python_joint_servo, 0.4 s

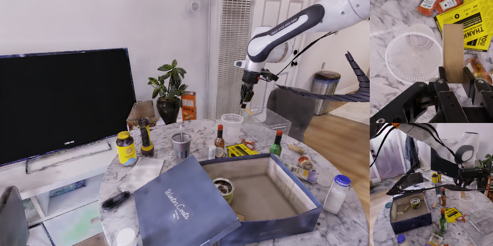R joints -32 39 17 -85 -3 128 -61, 705 -209 238, 11 10 -99, -69 73 -1, 25. Camera 265 607 583, 65 -62 -44, -70 -72 -2
arm.servo_j([-0.558, 0.675, 0.299, -1.486, -0.057, 2.239, -1.065])
arm.gripper.move(0.025)

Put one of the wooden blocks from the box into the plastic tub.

arm.servo_j([-0.582, 0.820, 0.317, -1.277, -0.021, 2.187, -1.131])
arm.gripper.move(0.000)
